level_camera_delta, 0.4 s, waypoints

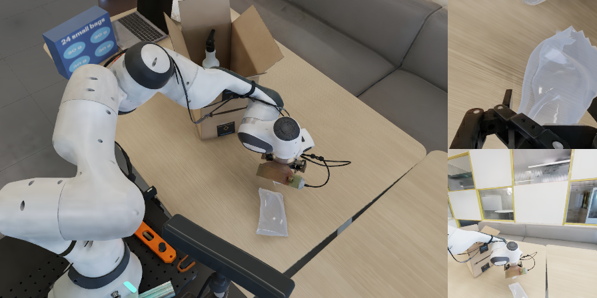R 214 1072 770, 13 94 30, -92 0 38, 88. Camera 1098, 0 78 62, 100 -1 0

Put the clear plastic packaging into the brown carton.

R509511509501504499501
